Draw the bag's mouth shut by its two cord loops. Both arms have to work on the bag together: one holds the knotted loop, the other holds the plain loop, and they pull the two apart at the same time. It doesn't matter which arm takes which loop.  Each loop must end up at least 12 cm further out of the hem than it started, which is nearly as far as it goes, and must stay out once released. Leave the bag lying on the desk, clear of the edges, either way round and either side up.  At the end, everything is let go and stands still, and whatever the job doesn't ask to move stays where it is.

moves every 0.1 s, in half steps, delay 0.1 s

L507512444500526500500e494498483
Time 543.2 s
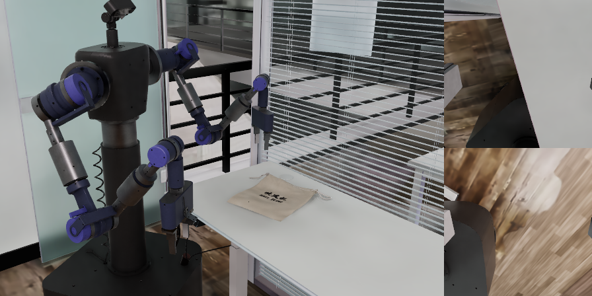C520 R469696565502600501467502406089e410681577 L548696787499600501539501408089e490682787

L509540320500580500500e479492444
L486562224500616500500e465486417
L463550266498594501500e470486430
L475520396498540501500e486492469
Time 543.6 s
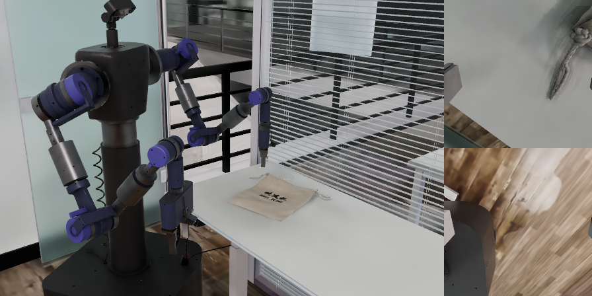C520 R469696565502600501467502406089e410681577 L547705749500600501481501402089e487680780

L496502482500506500500
hold
hold
hold
L495508508500500500460
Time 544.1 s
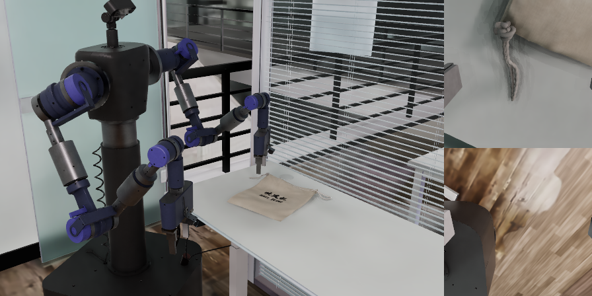C520 R469696565502600501467502406089e410681577 L544707741499600500471500404089e485680776

L490518512500500500460
L487522516500500500464
L487522516500500500481e495514538
L487522516502498499492e497514544
